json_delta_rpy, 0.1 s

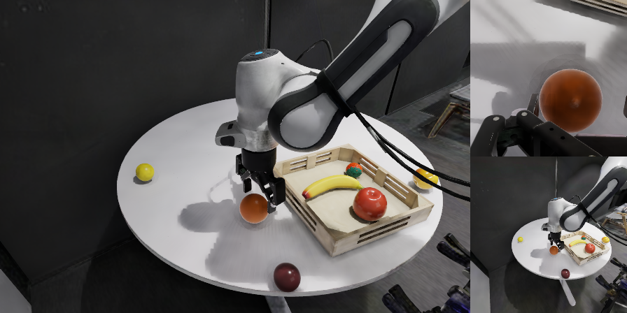R 589 218 60, -1 -2 -100, -100 -1 1, 88. Camera 199 536 531, 69 -45 -56, -56 -82 -3

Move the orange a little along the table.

{"arm": {"position": {"x": 0.0, "y": 0.1, "z": -3.8}}}
